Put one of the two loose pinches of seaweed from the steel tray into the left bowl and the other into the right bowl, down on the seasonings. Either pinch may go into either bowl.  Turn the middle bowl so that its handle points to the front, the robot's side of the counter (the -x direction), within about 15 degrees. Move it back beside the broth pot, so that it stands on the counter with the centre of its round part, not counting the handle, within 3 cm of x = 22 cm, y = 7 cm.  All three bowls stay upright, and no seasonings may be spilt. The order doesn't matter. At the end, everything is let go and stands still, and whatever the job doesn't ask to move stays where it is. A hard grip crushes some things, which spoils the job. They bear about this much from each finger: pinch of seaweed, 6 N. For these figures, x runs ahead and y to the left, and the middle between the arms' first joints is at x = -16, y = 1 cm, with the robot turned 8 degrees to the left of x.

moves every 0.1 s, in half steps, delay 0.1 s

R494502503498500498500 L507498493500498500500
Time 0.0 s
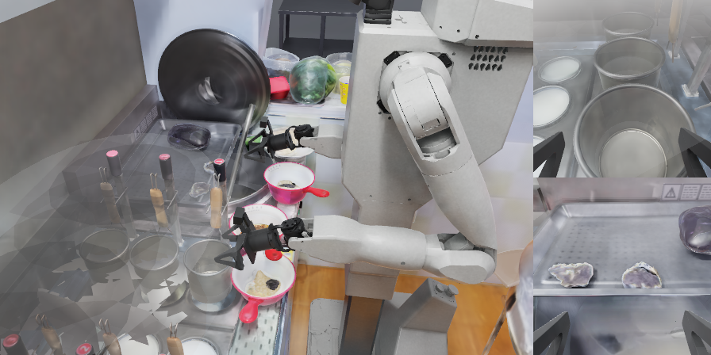C535 R480702585406533513514501599089e636697556 L465708464408536514516502599089e623695445

R491506505495502495500 L512496488502496500500
R475506512491502491500 L528494470502490500500
R466506515488504488500e448522516 L540494456502486500500
R458506520486504486500e436524521 L549494450502484500500
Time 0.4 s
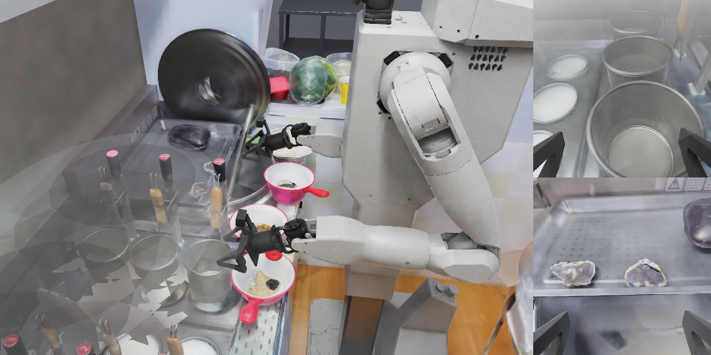C535 R476704586409540512516507598089e630699556 L468707458407537509511503599089e627693446

R455504521488502484500 L551494450502484500500e555468500
R455506521488502484500 L551490450502482500500e554466496
R456506520490502483500 L551490450502484500500
R460508518489502481500e429516526 L551490448502484500500
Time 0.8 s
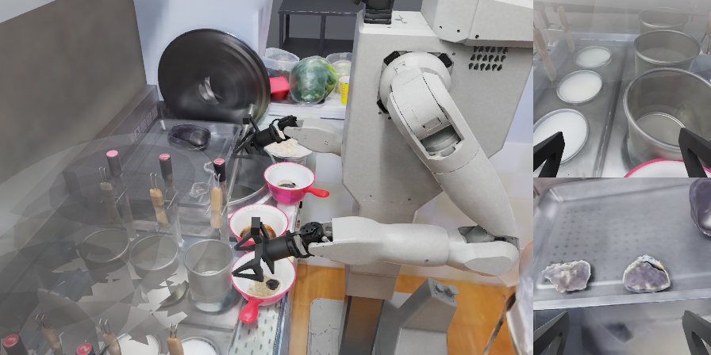C535 R468706589415552508518513598089e617703560 L478706447407537499500502600089e637688447

R462510516491500479500e430512534 L551492446502482500500
R462508520495498479500 L551492450504482499500e549464505
R463506522497498480500 L551492450504484499500e548462499
R469514523498494474500e459472718 L551490450500486500500
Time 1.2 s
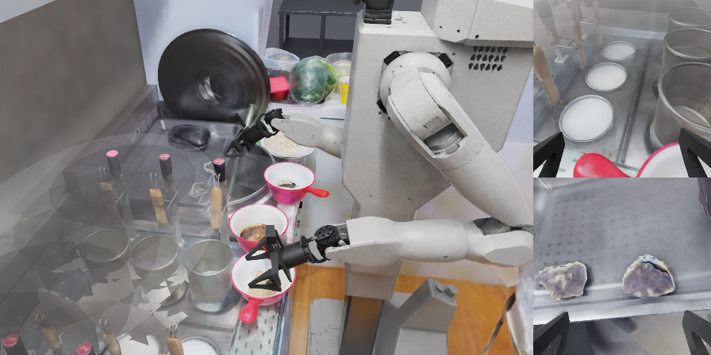C535 R461706589421561504519518597089e606704570 L487705437408537489488501599089e646681448

R468522531499494468500e443456733 L551492448500484500500
R466522533501494464500e426438743 L548492453502484500500
R465520535502492461500e413426737 L544494457504484499500e535466505
R467522539504492459500e405416726 L539492460502486500500e530470498
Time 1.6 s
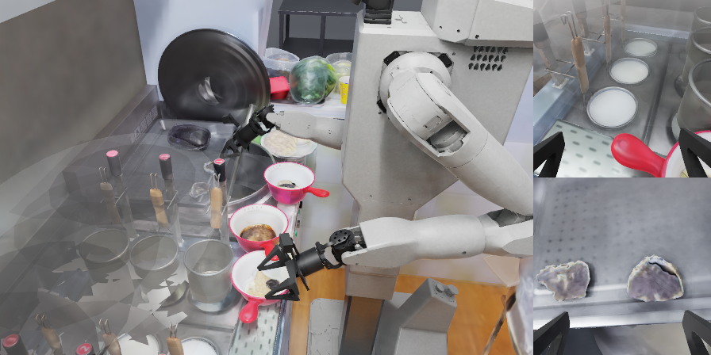C535 R457709589427569501518518597089e601701591 L496703426410538479477501597089e653675449

R468524543506492457500e400408715 L536492467500490500500
R470524547508492456500e397402697 L532492467500490502500
R471520551510492458500e395396681 L528494472502490502500
R473516552510494460500e400396658 L527496476502490500500
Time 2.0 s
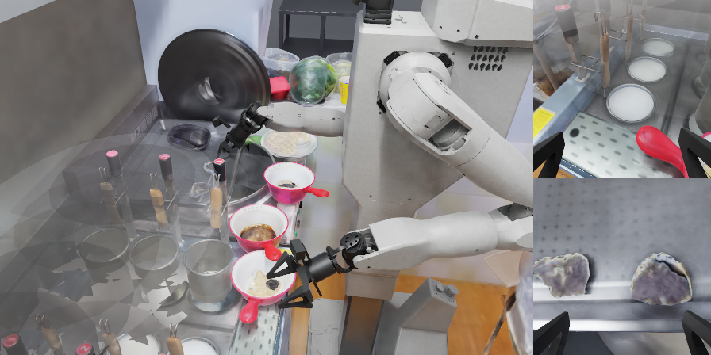C535 R454712588439579497515515598089e590693612 L502703420411538474472501596089e657671449

R475512554511494464500e405398637 L525492476502490500500e516480500
R477506552512494468500e414404616 L521492479502492502500e516482496
R477500548510494474500e423412594 L520494483500494500500
R478498542509496478500e430420575 L518494483
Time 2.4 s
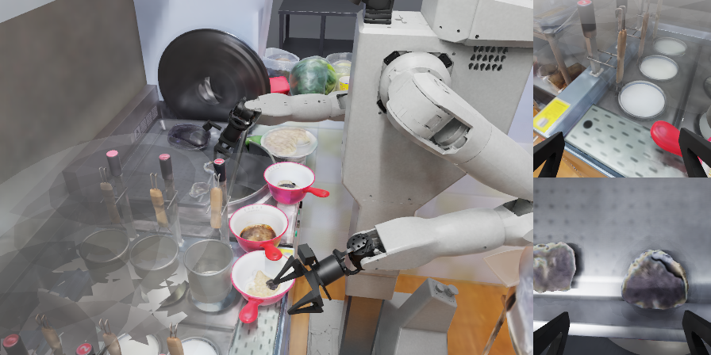C535 R451716591454589497511509599089e578681628 L506702415413538469467501594089e660668450

R479496535507496481500e438430560 L516494486502494502500
R480494531508496485500e446438548 L514496486502494502500
R481492525506496487500e453444537 L513496490
R485490520503500495500 L509496493
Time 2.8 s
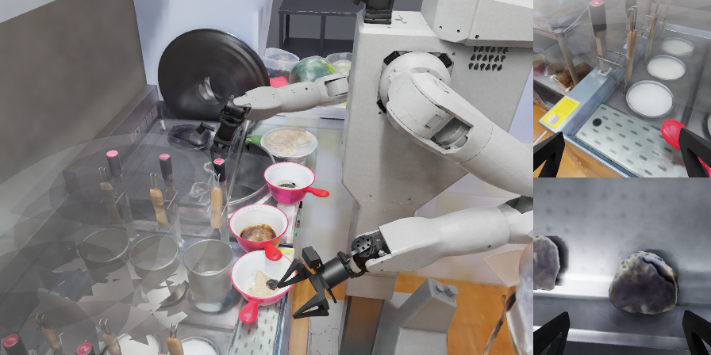C535 R450717594466594499508504600089e568671637 L508702412414538467465501594089e661666450

R484490518503500495500 L509496493500496500500
R494504513505498489500e471462520 L509496493
R493506509504496487500e460448528 L511496492502494502500
R482492517505496491500 L513496490502494502500
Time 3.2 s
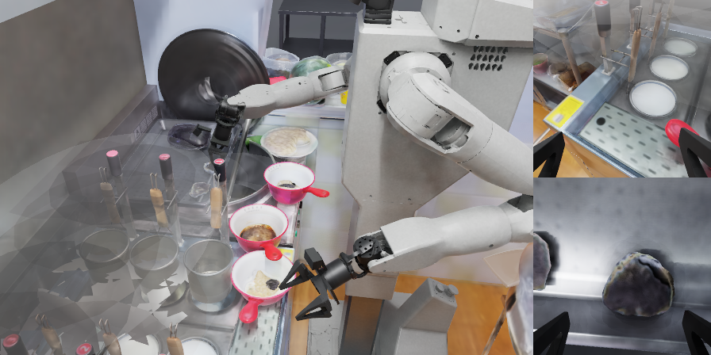C535 R450720593473596499504502600089e562664641 L509701411414538466464501593089e662665451

R477480524 L509496495e506492501
R484484518e488478512 L504496497e503494495
R501498506e499488508 L502496500
R505506503 L500496502
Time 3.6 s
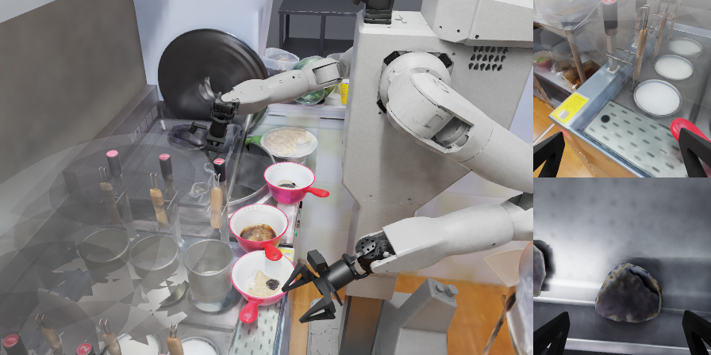C535 R447717597474597502504499600089e558659643 L511701410415538465462501592089e662664451

L500496502
hold
hold
R504504499
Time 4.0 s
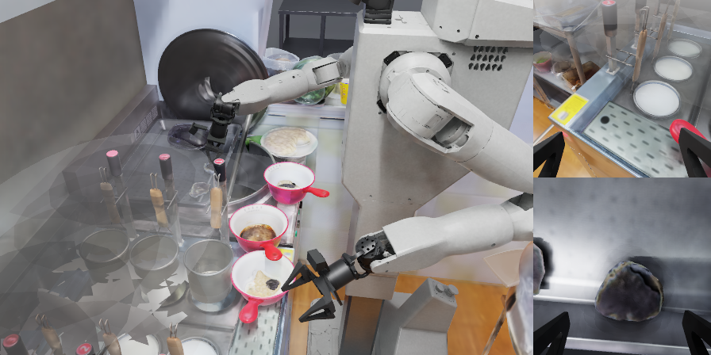C535 R447717597474597502505500600089e558659643 L510701410415538465462500592089e662664451

hold
hold
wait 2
R498506502
R495512505
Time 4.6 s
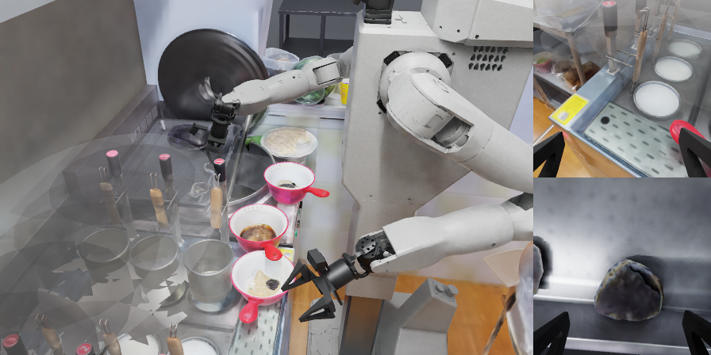C535 R447717597474597501505500600089e558658644 L510701410415538464462500592089e662664451

R491522505e485478508
R491528507e481472511
R487518508
R476502516
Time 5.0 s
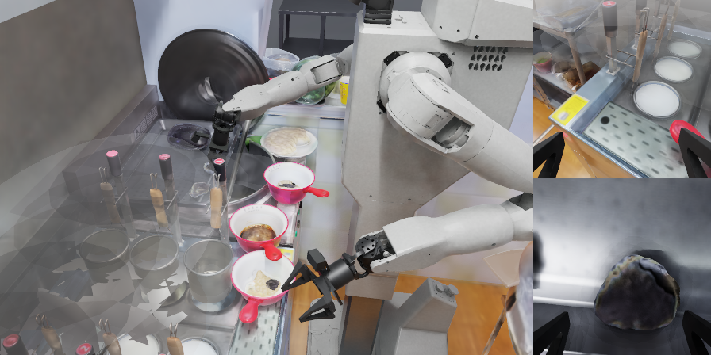C535 R448725596476597500504501600089e556656645 L510701410415538464462500592089e662664451

R484508512e483476509
R494518501e481472511
R492510501
R483496509
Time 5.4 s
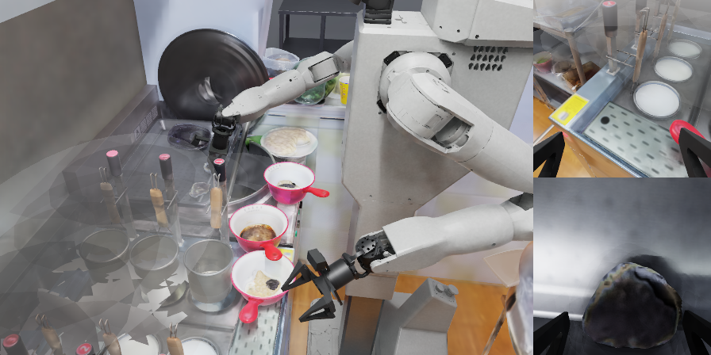C535 R447729597476597500504501600089e554653646 L510701410415538464462500592089e662664451

R487500506e483474509
R494508499e481470509
R490502503
R483494509
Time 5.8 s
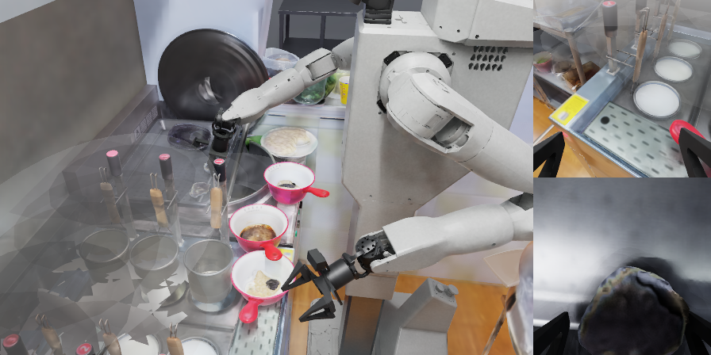C535 R446731597475597501504500600089e552650646 L510701410415538464462500592089e662664451

R493502505e485478506
R496508501e483474507
R490494501
R488488504
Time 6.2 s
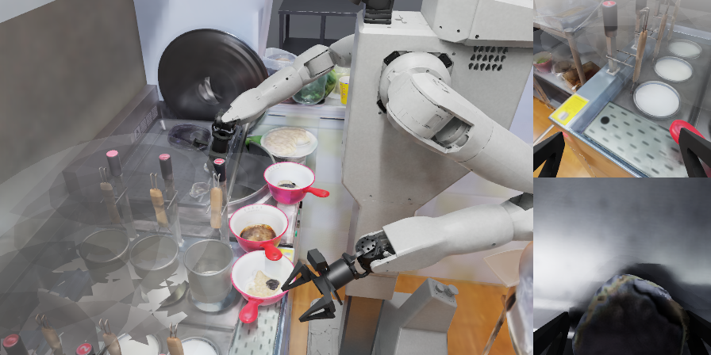C535 R446733598475597501504500600089e550647647 L510701410415538464462500592089e662664451

R494494501
R496496501
R496496501
R496496501
R496496501
hold
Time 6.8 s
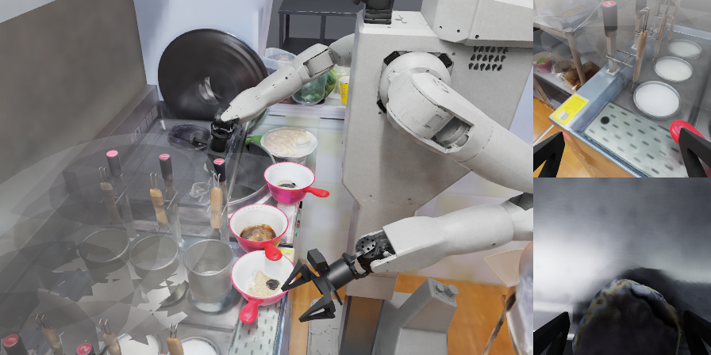C535 R446732598474597501505500600089e550647647 L510701410415538464462500592089e662664451

hold
hold
hold
R500500500498500498479
R500500500498500498479
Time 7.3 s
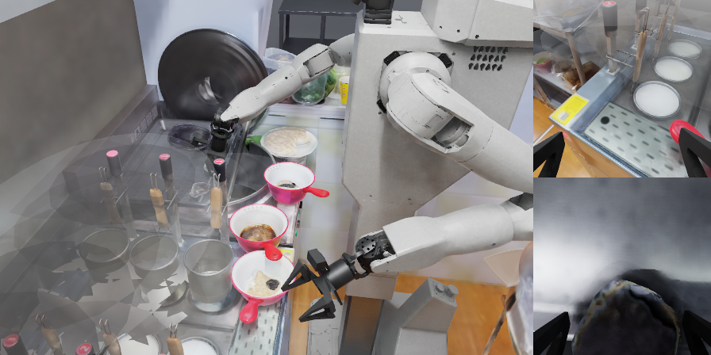C535 R446732598475597501505500600079e550647647 L510701410415538464462500592089e662664451

R500500500500500500490
hold
hold
hold
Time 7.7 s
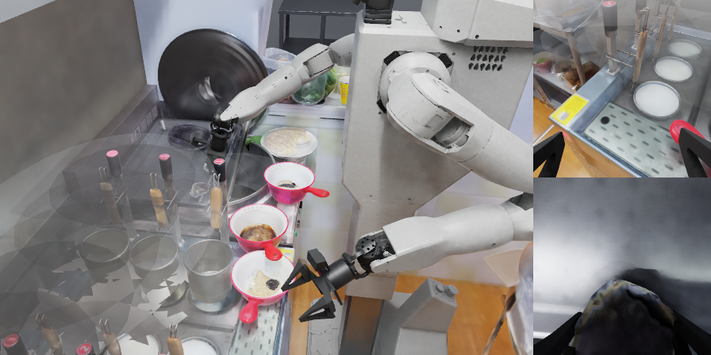C535 R445732598475597501505500600067e550647647 L510701410415538464462500592089e662664451

R500492500
R500484500
R498460500
R498442502e493454519
R494428503e491444523
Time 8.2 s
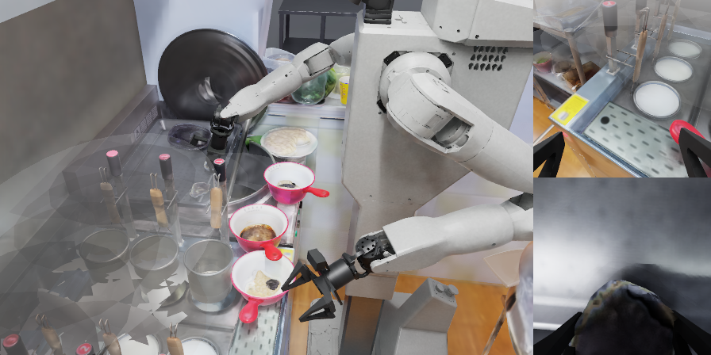C535 R446727598476597501505501600067e550644649 L510701410415538464462500592089e662664451

R489416508
R487438508
R493476505
R506506501
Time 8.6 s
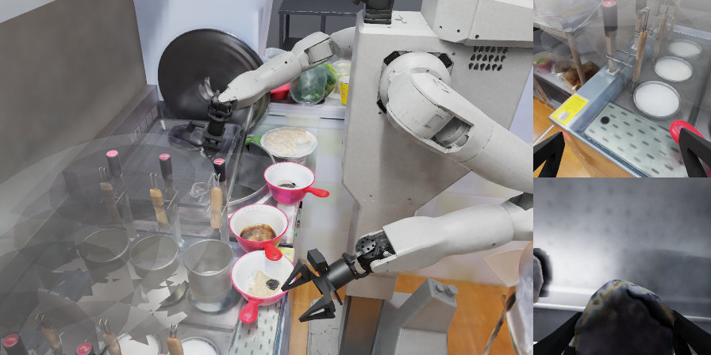C535 R443715599473596501505500600067e549637651 L510701410415538464462500592089e662664451

R512514498
R506506497
R504504499
R504504499
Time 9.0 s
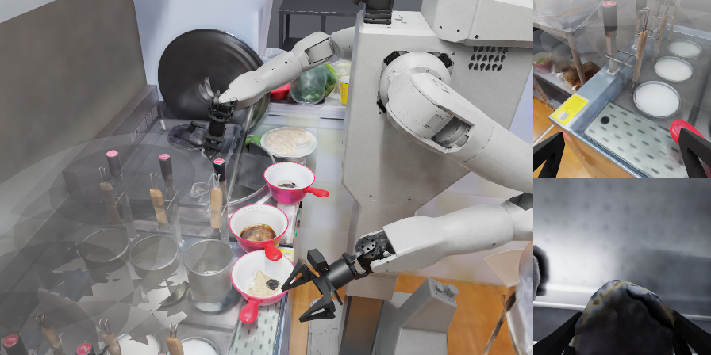C535 R445716599474597501505500600067e549637652 L510701410415538464462500592089e662664451

R504504499
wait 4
R508498497500498500500
R517496493500496500500
R536492487500492500500
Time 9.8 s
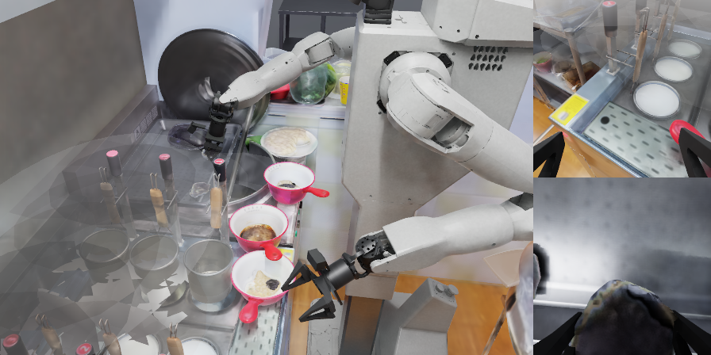C535 R446716597474597500504501600067e550636652 L510701410415538464462500592089e662664451

R554492484500490500500e524468523
R566492482500488500500e528462526
R559480485500488502500
R546466483501490506500
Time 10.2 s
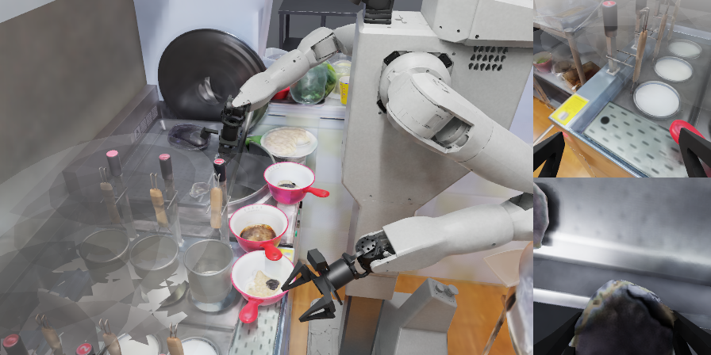C535 R460717593477597498495501600067e555633656 L510701410415538464462500592089e662664451

R552476482501490504500
R562488479500488502500
R564494481500488500500
R568496480500490500500
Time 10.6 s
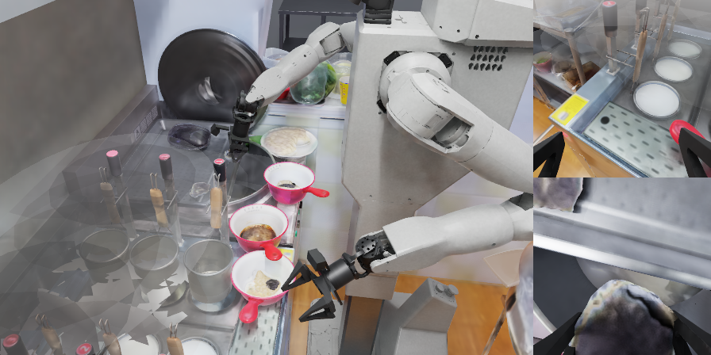C535 R470713589475597496488501599067e562630660 L510701410415538464462500592089e662664451

R568496478500490500500
R568496478500490502500
R566496478502490502500
R566496480500490500500
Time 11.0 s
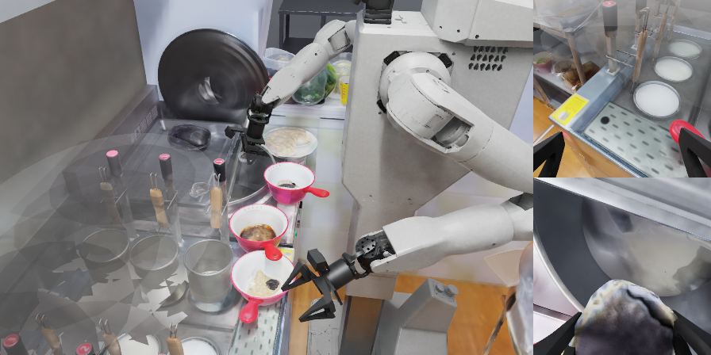C535 R484712584475597494480501598067e569628662 L510701410415538464462500592089e662664451

R564498479500490500500
R558498483500492500500
R554500482500494500500
R546500485500494500500
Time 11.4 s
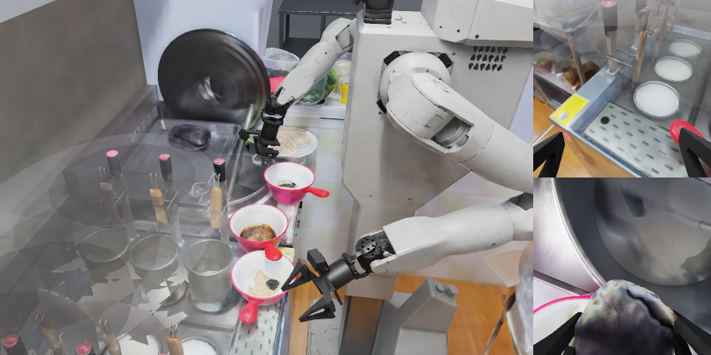C535 R495712580476597492474501597067e574627664 L510701410415538464462500592089e662664451

R542500486500494502500
R539500488500494502500
R537500489
R533500489500496500500
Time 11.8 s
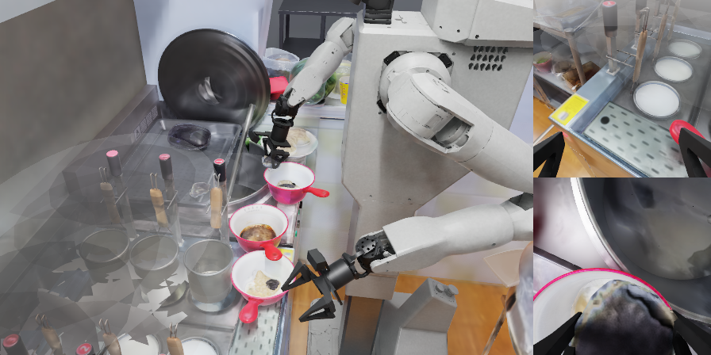C535 R503712577476597491471501596067e578626664 L510701410415538464462500592089e662664451

R529500490
R525500492500496500500
R523500493
R520500495502498502500e516510500
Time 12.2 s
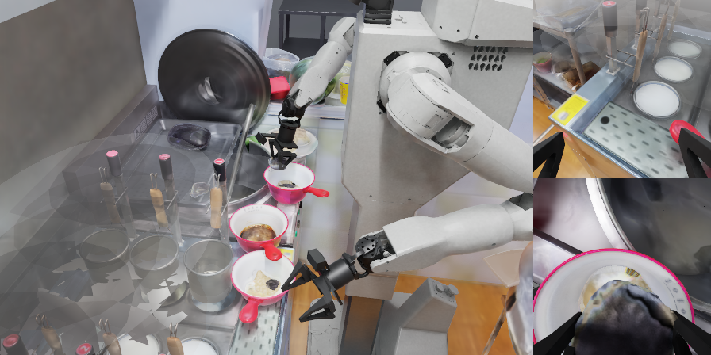C535 R508712575476597491468501595067e580627665 L510701410415538464462500592089e662664451

R519502493500498500500e516510500
R523506495500496498500
R525508494
R510500499
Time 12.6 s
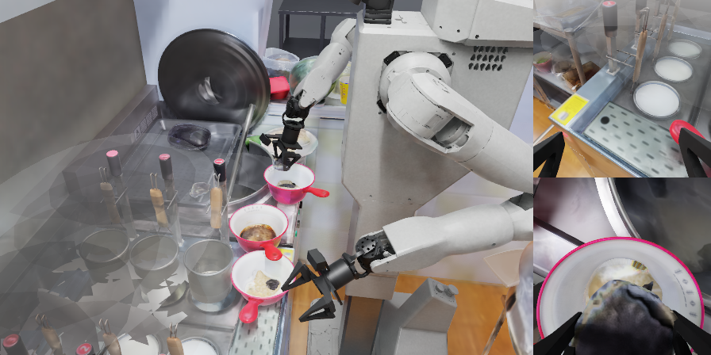C535 R512713574477597490467501594067e582627665 L510701410415538464462500592089e662664451

R508500497
R508500499
R512500496500498502500
R514500496
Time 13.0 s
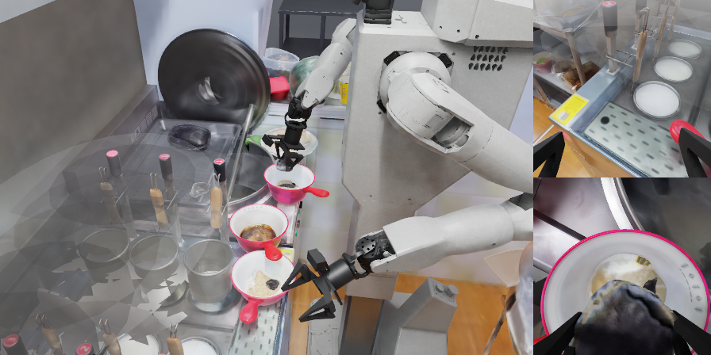C535 R514713573476597490466501594067e583627665 L510701410415538464462500592089e662664451

R508500499
hold
hold
hold
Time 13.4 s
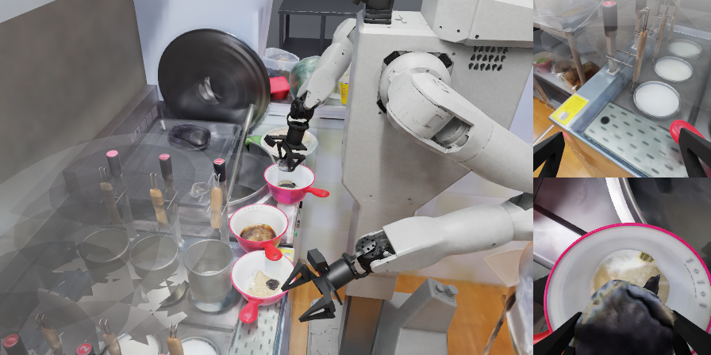C535 R515713573476597490465501594067e584627665 L510701410415538464462500592089e662664451

R501510504
R505522505
R511538506
R511548508502500500500
R509548507
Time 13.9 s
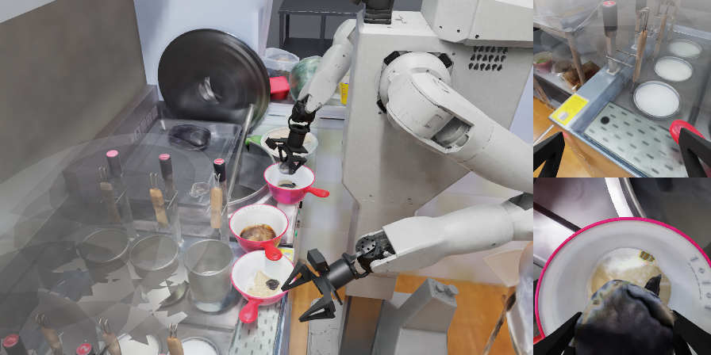C535 R516718574475596491465500594067e584628665 L510701410415538464462500592089e662664451

R506542501
R502538498e505528491
R500536500e505528491
R508540497
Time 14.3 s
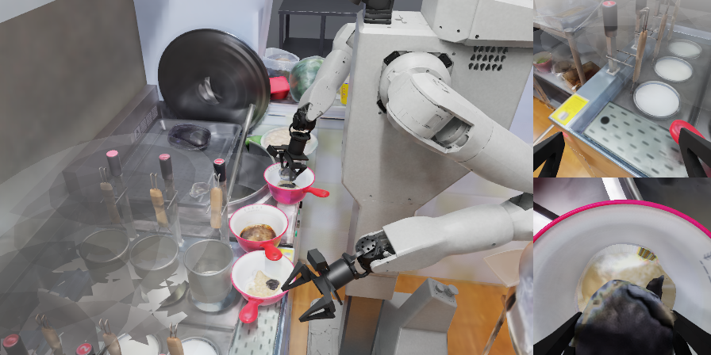C535 R515725575474596491466499594067e585632664 L510701410415538464462500592089e662664451

R514540496
R503528495
R496522499
R496520499
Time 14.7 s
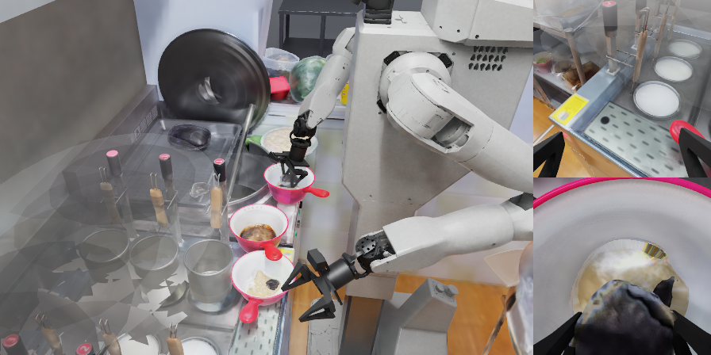C535 R517731575476597491465500594067e585635663 L510701410415538464462500592089e662664451

R500520498
R501518496
R500518498e503518493
R498516498e505518493
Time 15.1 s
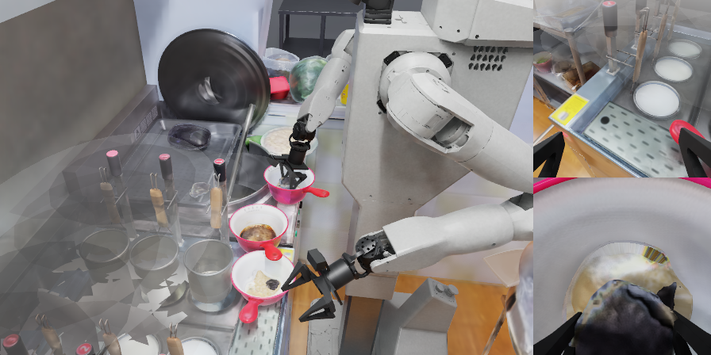C535 R517734575475596491466500594067e584637662 L510701410415538464462500592089e662664451

R506518497
R510520497
R502514498
R498508500502500500520
